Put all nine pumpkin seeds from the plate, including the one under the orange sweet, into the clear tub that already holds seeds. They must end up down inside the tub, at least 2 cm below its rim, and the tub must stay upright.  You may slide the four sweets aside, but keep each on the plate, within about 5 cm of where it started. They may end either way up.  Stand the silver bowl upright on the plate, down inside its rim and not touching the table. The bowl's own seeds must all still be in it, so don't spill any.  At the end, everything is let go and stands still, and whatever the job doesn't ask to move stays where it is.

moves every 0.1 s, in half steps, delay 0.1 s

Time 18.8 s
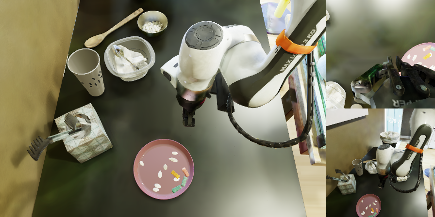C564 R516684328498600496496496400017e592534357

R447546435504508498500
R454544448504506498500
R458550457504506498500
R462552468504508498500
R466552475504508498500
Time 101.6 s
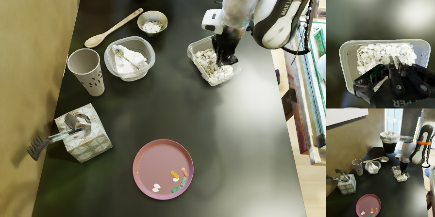C564 R551695391500600500543500410020e598529383

R491404484499484498511
R479398461501478497500
R471404445502476499500
R469428430503476501500
R479460441502482499500
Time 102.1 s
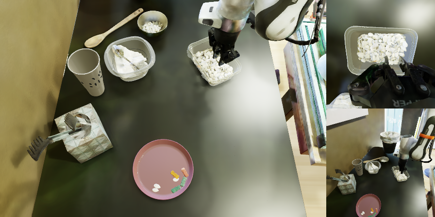C564 R546681384500600500551500414032e607523380

R477484435501484497500
R469500430501486497500
R457506421503484496500
R456508431503486496500
R451514426501486497500
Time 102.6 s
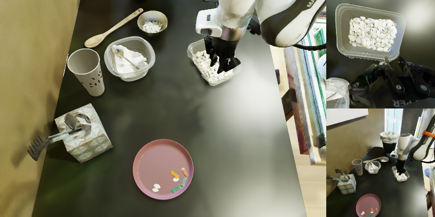C564 R542678371500600501559501420032e610521375

R446520425501486497500
R442524418500486496500
R449526430502488495500
R448528424502486495500
R445530423502486495500
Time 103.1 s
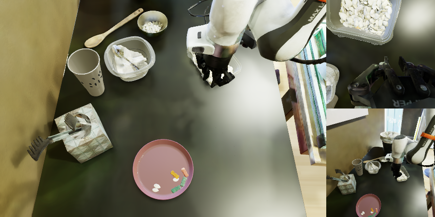C564 R535678358500600501566501425032e606523371

R442532413503484496500
R448530426503488496500
R448532424503486496500
R447534422502486495500
R441534416502484495500
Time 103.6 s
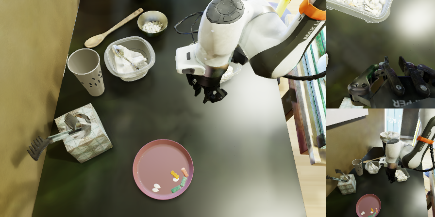C564 R527679343500600502573501431032e600527367

R449534427500488496500
R448536424503486496500
R447536419503486496500
R444538412503484496500
R449536423503488496500
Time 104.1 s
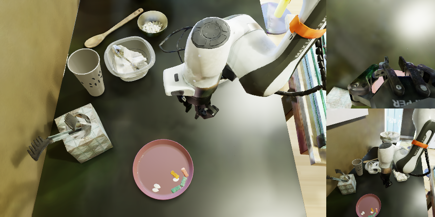C564 R521680331500600502578501437032e594532363

R448538421503486496500
R447538419503486496500
R444540412503484496500
R450538425503486496500
R449540423503486496500
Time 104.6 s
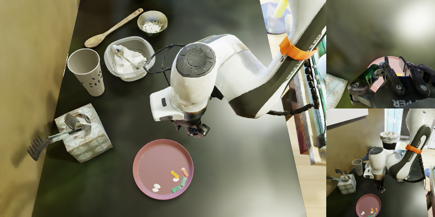C564 R513682317501600502583501444032e589537358

R447542419503486496500
R444544412503484496500
R452542424503484496500
R451548422503484496500
R450552420503482496500
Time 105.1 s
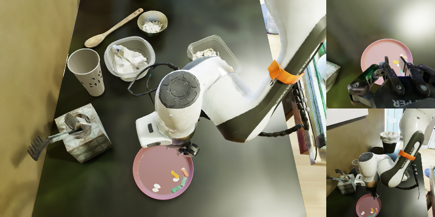C564 R506683304501600503586501450032e584545353

R446556416503480496500
R451554426503482496500
R457560432503484496500
R462562443503484496500
R466562450503486496500
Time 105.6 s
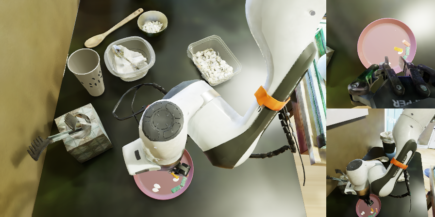C564 R500687292501600503590501456032e579554347

R470560457503486496500
R476556463503488496500
R478550468504490498500
R483548473504490498500
R485546476504490498500
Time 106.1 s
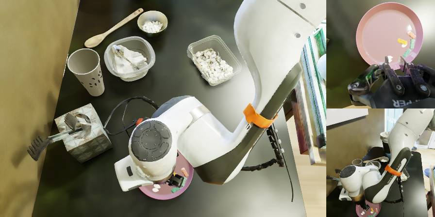C564 R496691287501600504592500460032e576561344

R488544477503490496500
R489544479503490496500
R490542481503492496500
R494540485504494498500
R496538488504494498500
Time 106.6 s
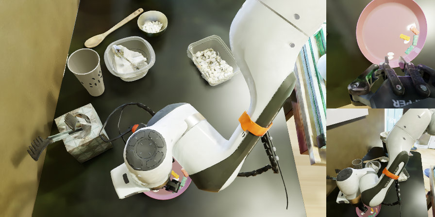C564 R494692284502600504592500462032e575565342

R500536491504494498500
R499536494504494498500
R500534496504494498500
R498532496
R497524499
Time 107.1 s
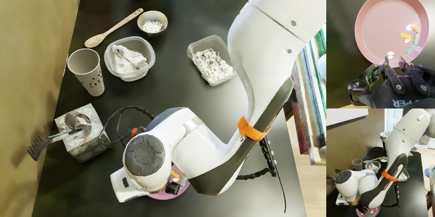C564 R494695283502600505593500463032e575567341

R496512500
hold
R498494501
R501492502
R504494503
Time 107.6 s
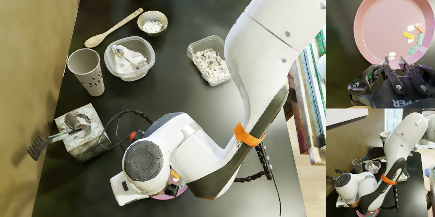C564 R493697283502600505593500464032e574570340

R504496503
R506496503
R506496503
R505496502
R505496502
R505496502
R509508509499502498500
R513516516
R515522519499504498500
R512520514
R506518506496504500500
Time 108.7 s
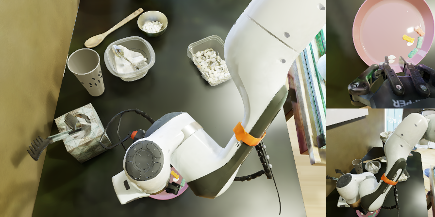C564 R495700286504600507593499464032e574570340

R502518499495504503500
R498522496495504503500
R497526495495504503500
R496528493495504503500
R493530492495504503500
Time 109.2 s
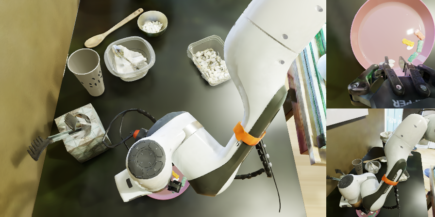C564 R496701286504600507593499464032e574570341

R493526492495504503500
R493522490495504503500
R492518489495504503500
R492516489495504503500
R492516489495504503500
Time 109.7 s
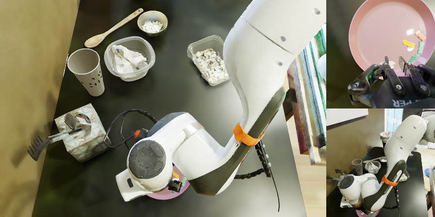C564 R496703286504600507593499464032e574571340

R493516490495504503500
R493512492
R495506496
R496502497
R496502497
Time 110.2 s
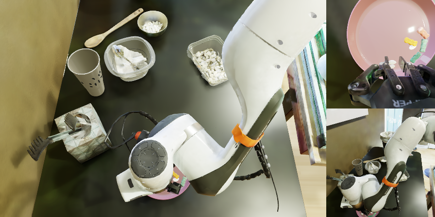C564 R496704285502600505593500463032e573572340

hold
hold
hold
hold
hold
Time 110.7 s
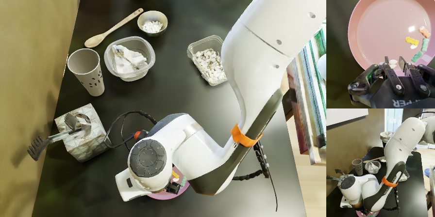C564 R495704285502600505593500462032e573572341

hold
R504502500
R504502500
R504502500501500497468
R504502500501500497468
R504502500501500497472
R507504501501500497480
R507504501501500497480
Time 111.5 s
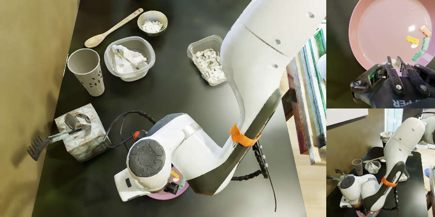C564 R494704285502600505593500462020e573573341

R507504501501500497480
R507504501
R507504501
R505504502
R505504502
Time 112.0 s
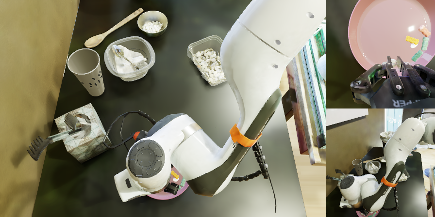C564 R495704285503600505592499462020e573571342

R504504503
R504504503
R504504503
R504504503
R504504503
R504504503
R504504503
R512462518
R518418533
R530406559
R535396581499496503490
R541398598
R536418580500496504490
R539434581498496505490
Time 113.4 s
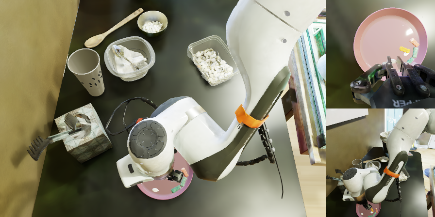C564 R499695295506600505592497462020e575562347

R543446584498496508490
R545452592498496508490
R536454576498496508490
R536452583498496508490
R535448586498496508490
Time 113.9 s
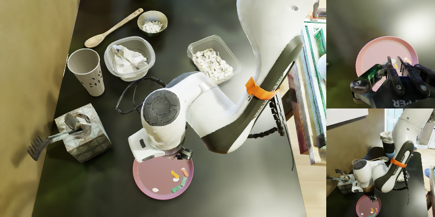C564 R506693309506600504593496463020e579551354

R540448595498496508490
R532450576498496508490
R534450579499496510490
R536448580497496511490
R541448589497496511490
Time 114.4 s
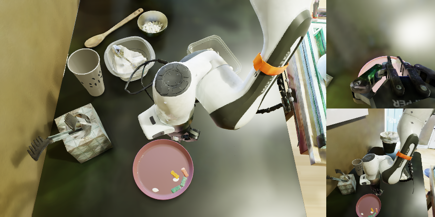C564 R511691320506600504593496464020e582544360

R534450575499496510490
R534450579498496508490
R535450581499496510490
R539450588497496511490
R530454572499498510490
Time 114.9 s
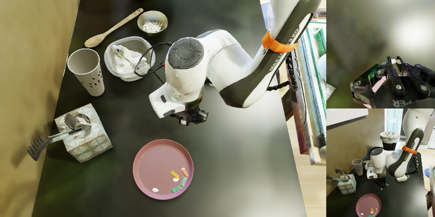C564 R518689334506600503594496465020e586538366

R533452578499498510490
R534450579499496510490
R539450588497496511490
R530454572499496510490
R532454576499498510490
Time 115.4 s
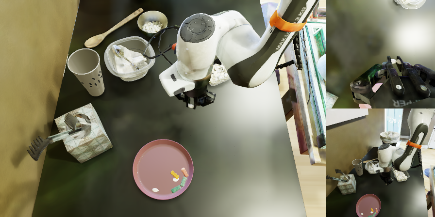C564 R524686348506600503594495466020e591533371

R535454577499496510490
R538454584497496511490
R531456570499496510490
R531458574499498512490
R533458578499496512490
